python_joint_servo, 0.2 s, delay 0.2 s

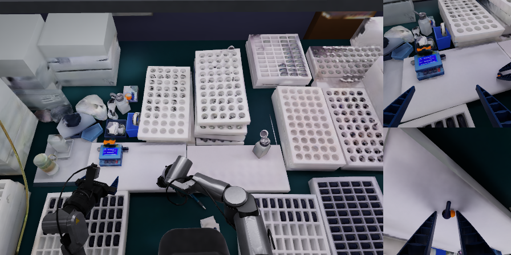R joints -79 -16 79 -55 112 -53 -70, 485 81 58, 27 24 -93, -67 75 0, 32. L joints -6 18 29 -126 -134 -80 -68, 437 317 218, 80 -21 -57, -26 -97 0, 101. Camera 46 -15 1302, 49 -3 -87, -3 -100 2
right.servo_j([-1.374, -0.280, 1.375, -0.954, 1.951, -0.918, -1.214])
right.gripper.move(0.032)
left.servo_j([-0.106, 0.314, 0.512, -2.196, -2.331, -1.399, -1.186])
left.gripper.move(0.101)

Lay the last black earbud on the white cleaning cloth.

right.servo_j([-1.365, -0.268, 1.378, -0.937, 1.949, -0.909, -1.221])
